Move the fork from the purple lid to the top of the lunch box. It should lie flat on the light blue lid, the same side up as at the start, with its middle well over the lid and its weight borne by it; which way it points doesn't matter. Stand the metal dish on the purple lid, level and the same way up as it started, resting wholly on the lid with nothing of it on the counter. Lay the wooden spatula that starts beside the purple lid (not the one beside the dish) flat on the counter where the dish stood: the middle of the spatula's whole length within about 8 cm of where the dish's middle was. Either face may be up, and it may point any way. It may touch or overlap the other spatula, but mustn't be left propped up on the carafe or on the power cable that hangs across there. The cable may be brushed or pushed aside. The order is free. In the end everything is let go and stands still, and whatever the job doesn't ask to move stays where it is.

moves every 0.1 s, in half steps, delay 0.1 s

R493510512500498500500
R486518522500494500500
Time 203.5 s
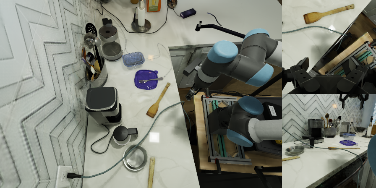C562 R567663335499600501571500570085

R469542551500484500500
R452566578500476500500
R435592608498462499492
R423610631499450497492
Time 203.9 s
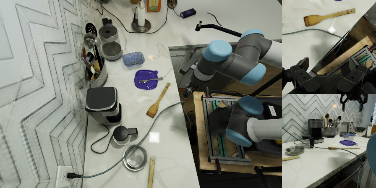C562 R562668342499600501566500575085

R412622646499438497478
R406628656499428497478
R403630661499422497471
R401628665499418497473
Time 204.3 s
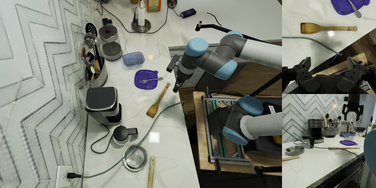C562 R551682360499600501544499590066

R399624668498418499470
R398620670498418499473
R398622670498424499483
R398624667498428499486
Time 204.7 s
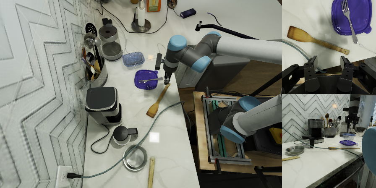C562 R538696380499600501511500599040

R410624649498442499500
R421624630498452499500
R443614594498468499500
R461602565500480500500
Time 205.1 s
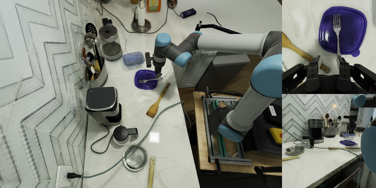C562 R529709396500600500489500599036

R479584538500490500500
R488568521
R496546511
R500532504
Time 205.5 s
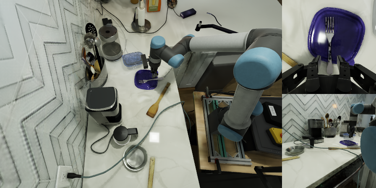C562 R524720402499600500482500598036

R503520502
R504514500
R505510498
R505508498
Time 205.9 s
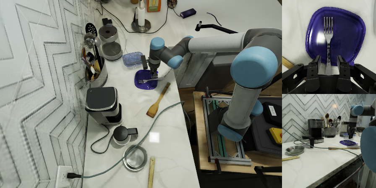C562 R524721402499600500482499598036

R504506497
R504504497
hold
hold
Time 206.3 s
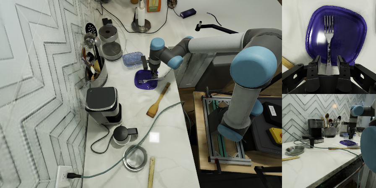C562 R525722402500600500482500598036

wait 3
R497514501
R497528501
R495548502
R495562502
R495562502
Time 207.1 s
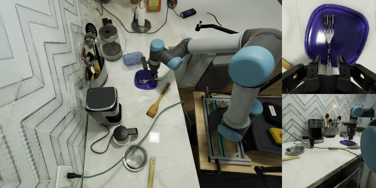C562 R525726402500600500482500598036

R496558500
R497548498
R498538499
R498526499
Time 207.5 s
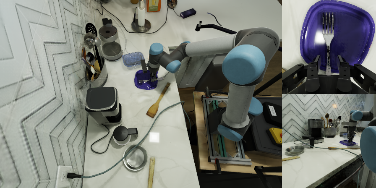C562 R524733403500600500482500598036

R498516499
R498508499
R498504499
hold
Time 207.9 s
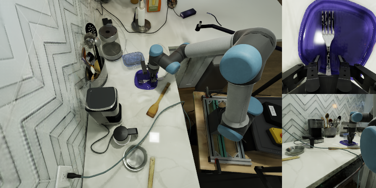C562 R524735403500600500482500598036

hold
hold
hold
R499498497500500500464
R498498499500500500464
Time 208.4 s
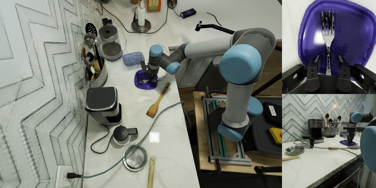C562 R524735402500600500482500598036

R500498500500500500464
hold
R500498500500500500476
R500498500500500500490
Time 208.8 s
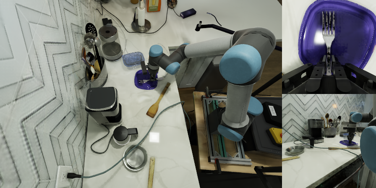C562 R524735402500600500482500598007

R500488500500500500493
R500478500500500500493
R500450500500500500493
R499424502
